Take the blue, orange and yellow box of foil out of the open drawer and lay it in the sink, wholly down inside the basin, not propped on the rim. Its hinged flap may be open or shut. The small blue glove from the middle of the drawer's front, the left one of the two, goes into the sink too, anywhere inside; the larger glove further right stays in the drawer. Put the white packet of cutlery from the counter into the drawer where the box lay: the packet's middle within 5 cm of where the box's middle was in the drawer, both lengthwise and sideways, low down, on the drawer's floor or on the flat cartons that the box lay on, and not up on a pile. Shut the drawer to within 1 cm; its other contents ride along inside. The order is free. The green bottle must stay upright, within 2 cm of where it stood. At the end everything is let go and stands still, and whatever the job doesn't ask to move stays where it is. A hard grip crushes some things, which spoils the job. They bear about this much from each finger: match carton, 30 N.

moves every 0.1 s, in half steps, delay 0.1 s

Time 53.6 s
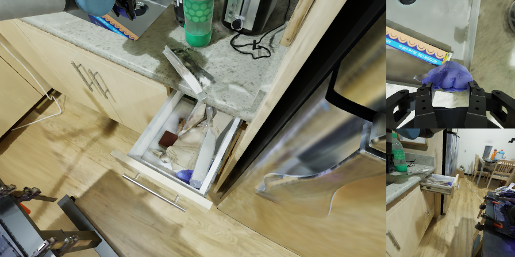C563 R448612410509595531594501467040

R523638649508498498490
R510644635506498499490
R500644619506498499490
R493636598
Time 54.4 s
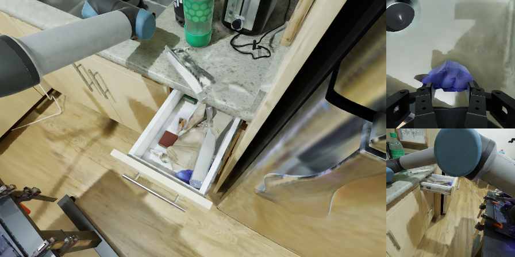C563 R449652447510592537595502469040

R496516501
R500510498
R499510496
R499508496
R499508496
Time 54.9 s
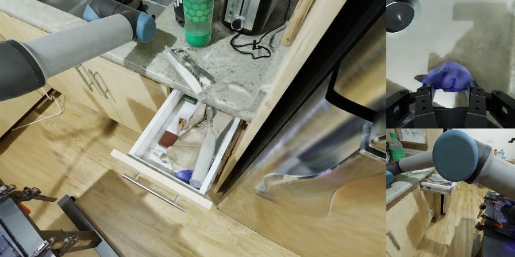C563 R449654447511592538595502469040

hold
hold
R500502500500500500518
R500502500500500500518
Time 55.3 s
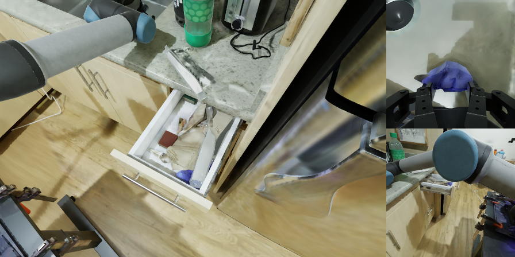C563 R449654447511592538595502469040

R500502500500500500518
R500502500500500500511
hold
hold
